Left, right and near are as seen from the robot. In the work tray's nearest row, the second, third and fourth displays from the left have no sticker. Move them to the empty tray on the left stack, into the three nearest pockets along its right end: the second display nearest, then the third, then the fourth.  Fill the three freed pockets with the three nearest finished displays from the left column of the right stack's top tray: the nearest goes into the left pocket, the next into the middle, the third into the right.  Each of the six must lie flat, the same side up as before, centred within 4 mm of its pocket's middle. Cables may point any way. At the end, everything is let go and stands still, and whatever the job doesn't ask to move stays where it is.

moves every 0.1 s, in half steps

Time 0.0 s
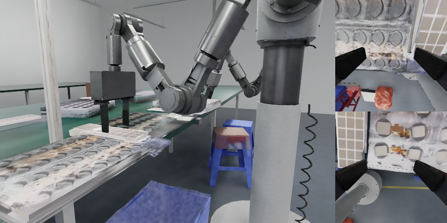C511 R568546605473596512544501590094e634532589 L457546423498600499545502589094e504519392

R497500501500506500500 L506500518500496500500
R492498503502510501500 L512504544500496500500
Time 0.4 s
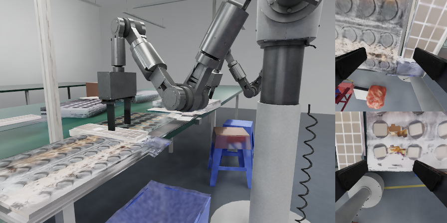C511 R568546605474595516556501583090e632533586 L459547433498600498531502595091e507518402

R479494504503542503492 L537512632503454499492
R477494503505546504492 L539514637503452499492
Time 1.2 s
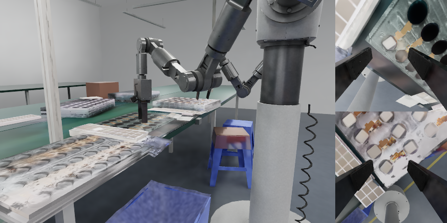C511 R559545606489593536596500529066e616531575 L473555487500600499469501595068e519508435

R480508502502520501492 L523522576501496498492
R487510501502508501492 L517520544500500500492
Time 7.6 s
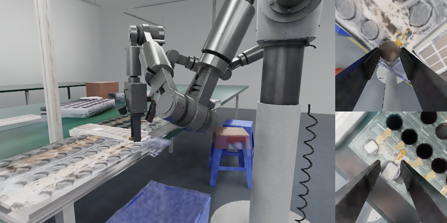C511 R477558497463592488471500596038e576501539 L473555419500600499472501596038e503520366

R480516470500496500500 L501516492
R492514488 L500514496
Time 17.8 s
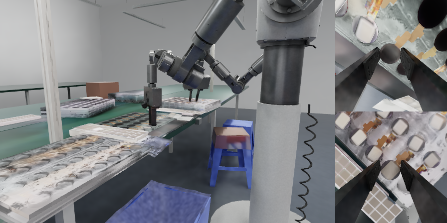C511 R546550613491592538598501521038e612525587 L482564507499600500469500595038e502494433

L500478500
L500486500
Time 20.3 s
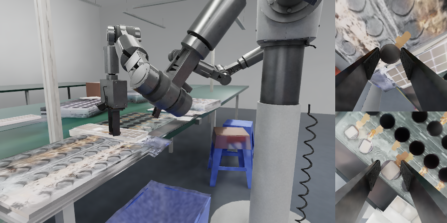C511 R483557513463592489473500596038e580508553 L453554430499600500452500588038e489507370

R466526445500490500500 L492528477
R484520472 L497520490
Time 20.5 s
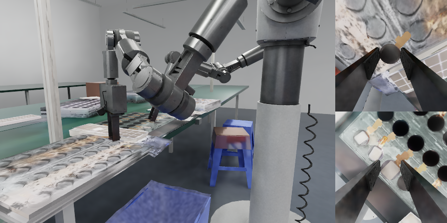C511 R480559506463592487469501595038e578506549 L453557428499600500452500588038e491508369

R494518489 L500516496
R500514496 L499514497
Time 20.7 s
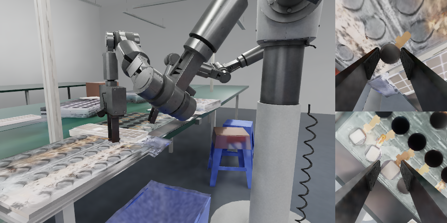C511 R480561507463592487469501595038e578506548 L453558428499600500452500588038e491509368

R501510498 L500510500
R500508500 L500506500
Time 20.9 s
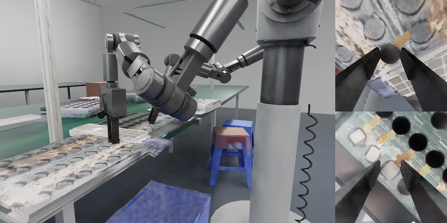C511 R480561506463592487469501595038e578506548 L453559428499600500452500588038e491509368

R500504500 L500504500
hold
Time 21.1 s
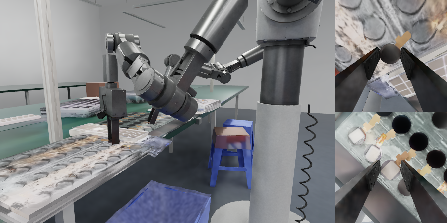C511 R480562506463592487469501595038e578506548 L453559428499600500452500588038e491509368

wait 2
R499508502 L499508497
R501516503 L499514497
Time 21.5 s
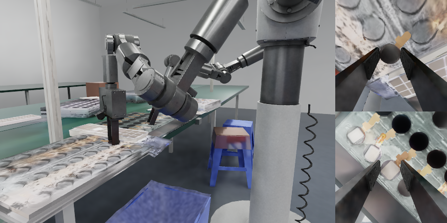C511 R480563506463592487469501595038e579506548 L453560428499600500452499588038e492509368

R501512503 L499510497
R500504500 L500504500
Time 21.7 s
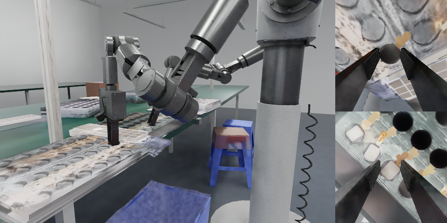C511 R480564506463592487469501595038e579507548 L453561428499600500452499588038e492510367

hold
hold
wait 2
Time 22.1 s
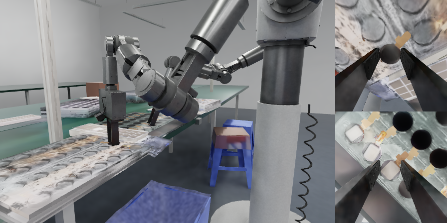C511 R480564506463592487469501595038e579507548 L453561428499600500452499588038e492510367

R500500500500500500514 L500500500500500500514
R500500500500500500508 L500500500500500500508
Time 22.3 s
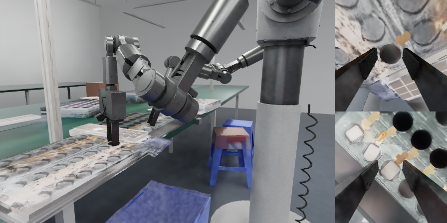C511 R480564506463592487469501595048e579507548 L453561428499600500452499588048e492510367

hold
hold
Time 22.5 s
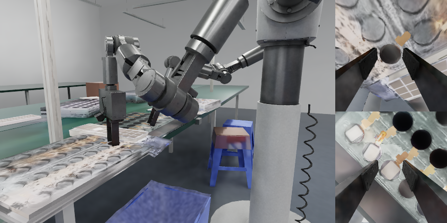C511 R480564506463592487469501595047e579507548 L453561428499600500452499588047e492510367

hold
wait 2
R503484503 L500488500
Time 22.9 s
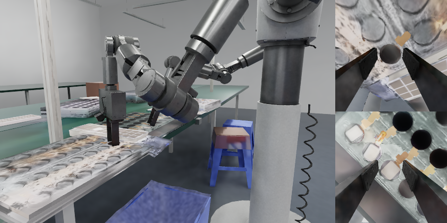C511 R480563506463592487469501595047e579507548 L453561428499600500452500588047e492510367

R503468508 L500474500
R522460546500512500500 L509458521
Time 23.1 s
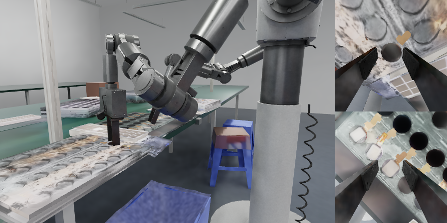C511 R481559508463592488470501595047e579507550 L453558428500600499452501588047e491509369

R539456585500526500500 L517446544
R550464609501534498500 L527458576500506500500
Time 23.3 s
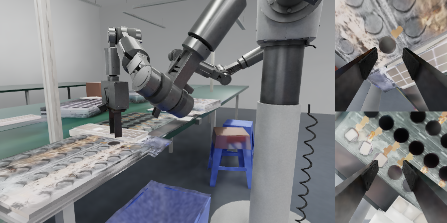C511 R486554518462592492481501598047e581510555 L455553433499600499452500588047e490507374

R553466617501536498500 L535478594500508500500
R555476620500546500500 L540490603500508500500
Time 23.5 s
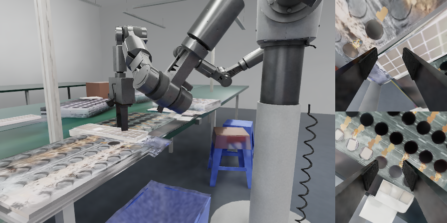C511 R491551530461592498496501600047e585513561 L459551444500600500455500589047e490507383

R557488623500556500500 L541498606500508500500e519504596
R559494619501556498500 L539498605502506501500e523502596
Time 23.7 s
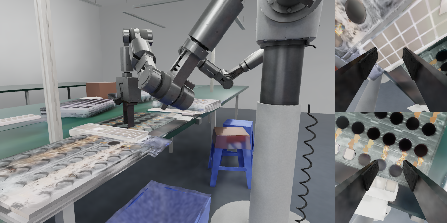C511 R497549543462592506518501598047e589516565 L463551455499600499457500590047e491507393

R557494619502554501500 L541498606502508501500
R558494621502556501500 L543498606500508500500
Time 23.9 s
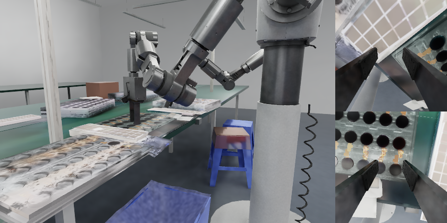C511 R503549556464592514538501592047e592518569 L468551466499600499460500592047e493506402

R559494624500558500500 L540498607500508500500
R557494623500556500500 L540498607500508500500
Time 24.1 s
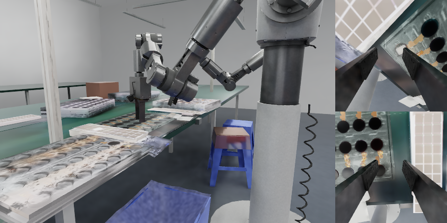C511 R509548569468592522557501582047e595519572 L472551477500600499463501593047e495504412

R558494621501556498500 L543498606500506500500
R560492622501556498500 L541500606502506501500
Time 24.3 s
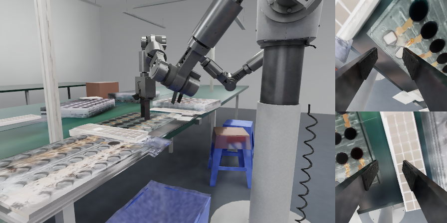C511 R516547582474592528573500568047e597520575 L476552488500600499465501594047e498501421

R557492619500556500500e513502525 L540504603502508501500
R559494619500558500500e512498524 L542514604
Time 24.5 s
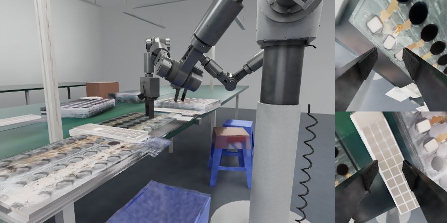C511 R522546595480592533586500550047e598520578 L481553499499600499467500594047e501497429

R558494617500558500500 L541524601
R553498608500542500500 L534522590501502498500e525450566
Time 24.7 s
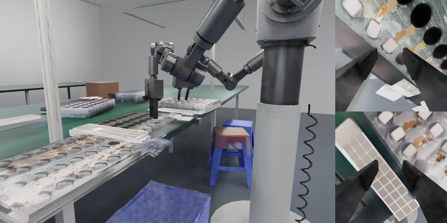C511 R528546607487592536595501532047e600519582 L485556510500600500468500595047e505493437

R548504600500526500500 L530520575e519450558
R534512566500514500500 L518516546
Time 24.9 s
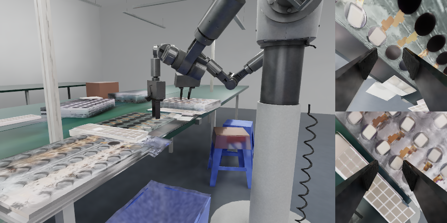C511 R533547618490592538597500524047e602519586 L487557517500600500468500595047e506488442

R520516536500506500500 L510516523
R507516514 L505514509
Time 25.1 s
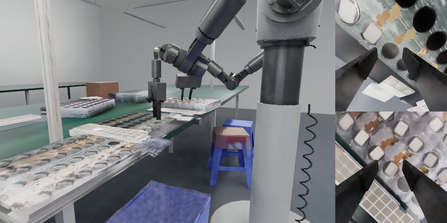C511 R534548620491592538597500523047e604520588 L487559519500600500468500595047e507487444

R502514505 L501514503
R500510500 L500510500
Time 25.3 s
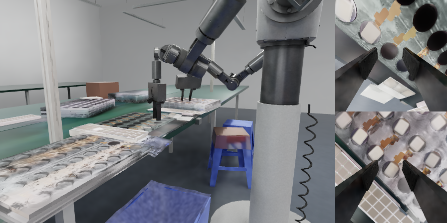C511 R534550621491592538597500522047e604520587 L487560519500600500468500595047e508487444

R500508500 L500506500e493494497
Le490492498
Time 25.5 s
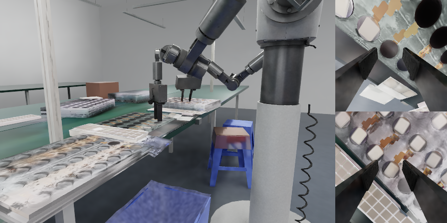C511 R534550621491592538597500522047e605520587 L489561519500600500469500595047e508487444

hold
hold
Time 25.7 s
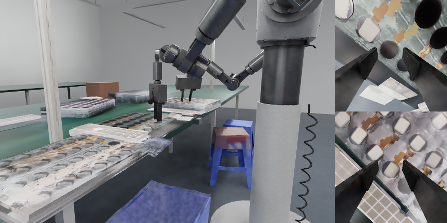C511 R534550621491592538597500522047e605520587 L489561519500600500469500595047e507487444

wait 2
R501508498 L498510499
R502514496 L499518497
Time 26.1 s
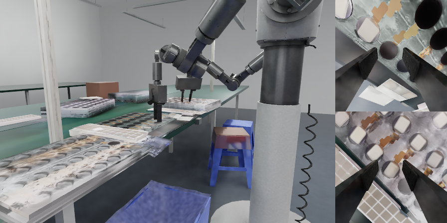C511 R534551621491592538597500522047e605521587 L488562519500600500468500595047e507487444

R501514498 L499518497
R500512500 L500516500
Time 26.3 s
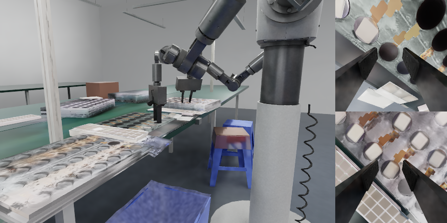C511 R534553621491592538598500522047e606521587 L488564519500600500468500595047e507488444

R500508500 L500510500
R500506500 L500506500
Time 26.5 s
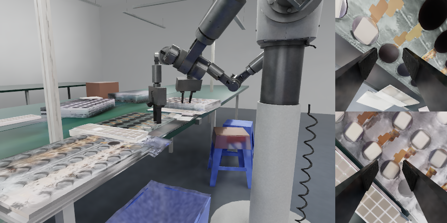C511 R534553621491592538598500522047e606522587 L488565519500600500468500595047e507488444

R500502500500500500495 L500502500500502500495
R500500500500500500495 L500500500500502500495
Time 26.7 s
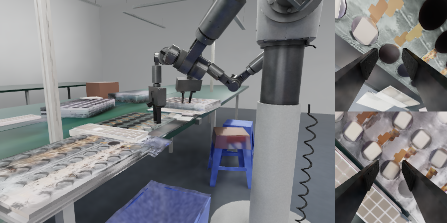C511 R534554621491592538598500522043e606522586 L488565519500600500469500595044e508488444

R500500500500500500492 L500500500500500500492
R500500500500500500492 L500500500500500500492
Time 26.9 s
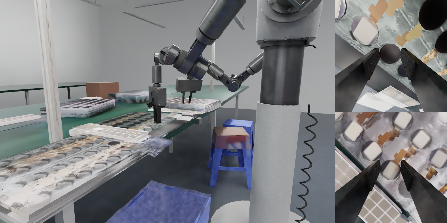C511 R534554621491592538598500522038e606522586 L488565519500600500469500595039e508488444

R500500500500500500493 L500500500500500500493
R500500500500500500495 L500500500500500500495
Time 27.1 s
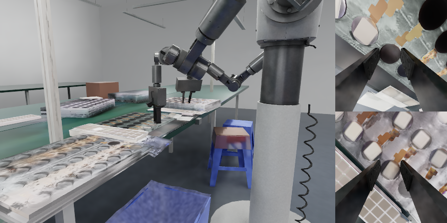C511 R534554621491592538598500522038e606522586 L488565519500600500469500595038e508488444

R500500500500500500495 L500500500500500500495
R500490500500500500506 L500490500500500500506
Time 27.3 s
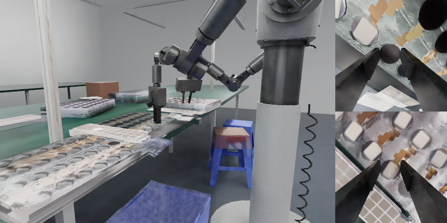C511 R534554621491592538598500522038e606522587 L488565519500600500469500595038e507488444

R500480500 L500480500
R500476500 L500476500
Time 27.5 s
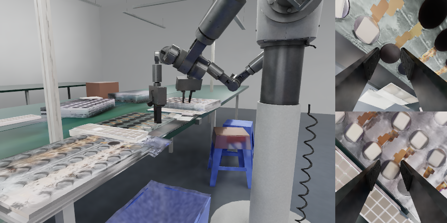C511 R535552620492592538598500522038e605521587 L488563519500600500469500595038e507488444

R500476500 L500476500
R500488500 L500488500
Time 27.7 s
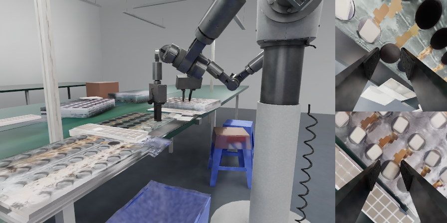C511 R535550620492592538598500522038e605520587 L488561519500600500469500595038e507487444

hold
hold
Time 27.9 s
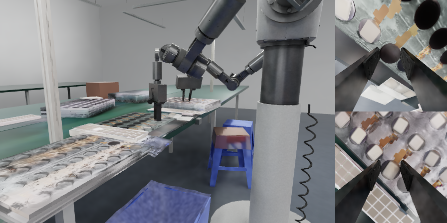C511 R535550620491592538598500522038e604520587 L488561519500600500469500595038e507487444

hold
R492496484500494500500 L494494489
R483494467500490500500 L486488477
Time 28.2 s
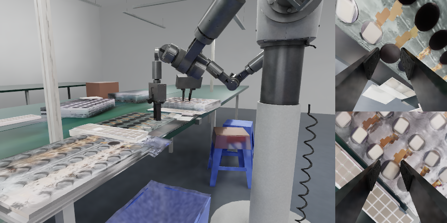C511 R534549619491592538597500524038e604520587 L487560517499600500469500595038e505488442

R467494432500474500500 L469476450
R452494402500456500500 L455466430
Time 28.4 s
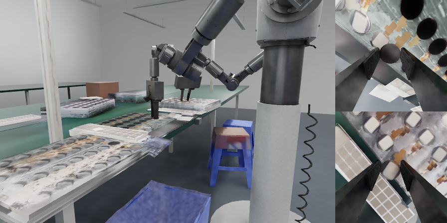C511 R530548610486592536593500536038e603520584 L483556512499600500469500595038e502489437

R445500391500446500500 L447468413
R443504386500438500500 L440470404
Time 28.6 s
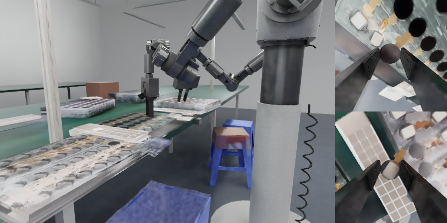C511 R523548599479592532583500555038e601521581 L477552502499600500469500595038e496491429

R447504387500438500500 L439482401
R447506387500438500500 L440492400499502502500
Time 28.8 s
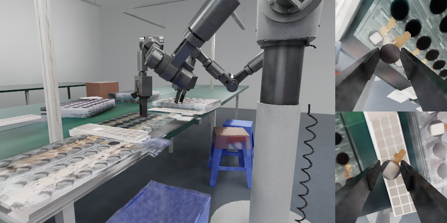C511 R518549586471592526567500574038e601521578 L471551492499600500470499595038e491493420

R447506387500438500500 L437498396
R447504387499438502500 L438500399
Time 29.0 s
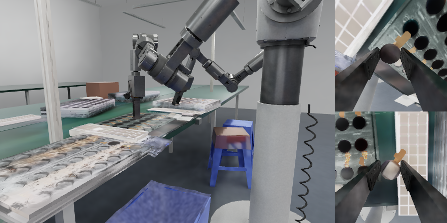C511 R512549574466592519547500588038e599521576 L464550481499600500470499595038e488494411

R447504387497438501500 L436502398
R446506385498436499500 L437502396e483514421
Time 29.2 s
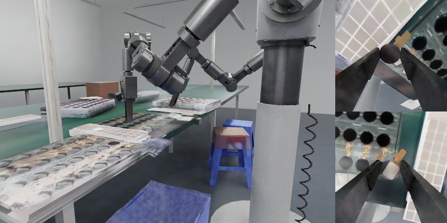C511 R506550562462592509525500597038e597520574 L458550470499600500470500596038e485495402

R447506387500438500500 L438502399e487512426
R445504387500438500500 L439502397500500500500
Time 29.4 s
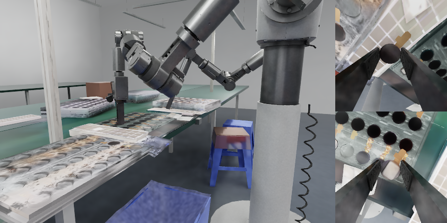C511 R500551550462592500501500600038e593518572 L451550459499600500470500596038e483496394

R446514385500448500500 L439502397
R445524387500460500500e463480442 L440506400
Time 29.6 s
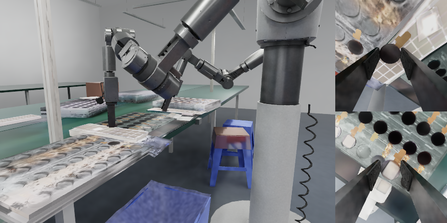C511 R494553538462592493482500598038e589515567 L445551448499600500471500596038e482496385

R449528393499472502500e468482435 L450520417498502499500
R454532397499480502500 L459534431
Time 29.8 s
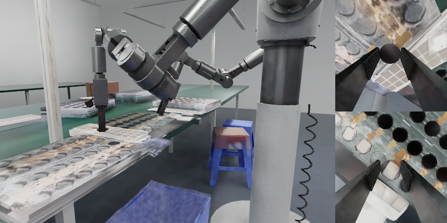C511 R489557526463592489473500596038e586514561 L439553440499600499472500596038e481495379

R471528434500488500500 L477532460e510516476
R484522465500494500500 L491526481e511518494
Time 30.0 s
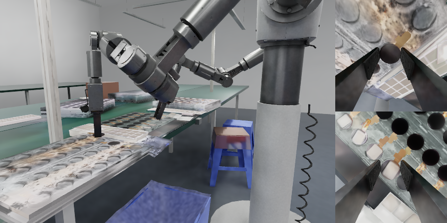C511 R487559519463592487469501595038e584512557 L437556436499600499472501596038e482497376

R493516484 L496520494
R499514497 L500516500
